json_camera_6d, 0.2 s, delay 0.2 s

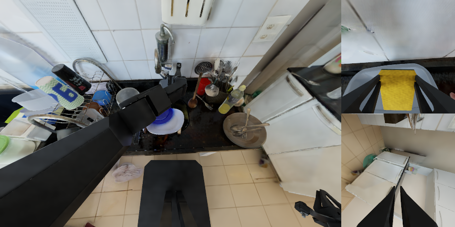R 579 307 363, 45 -53 72, 0 -81 -59, 11. L 34 -239 687, -9 -40 91, 99 3 12, 66. Base. Camera 570, 0 -50 -86
{"right": {"position": [0.579, 0.307, 0.363], "rotation": [-0.892, -0.266, 0.366, -0.003, -0.805, -0.593], "gripper": 0.011}, "left": {"position": [0.034, -0.239, 0.687], "rotation": [0.078, -0.914, -0.398, 0.993, 0.033, 0.117], "gripper": 0.066}, "base": [0.000, 0.000, 0.000]}

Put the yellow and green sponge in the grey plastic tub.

{"right": {"position": [0.579, 0.307, 0.363], "rotation": [-0.892, -0.265, 0.367, -0.005, -0.805, -0.593], "gripper": 0.012}, "left": {"position": [0.034, -0.245, 0.684], "rotation": [0.077, -0.912, -0.403, 0.993, 0.033, 0.115], "gripper": 0.061}, "base": [0.000, 0.000, 0.001]}
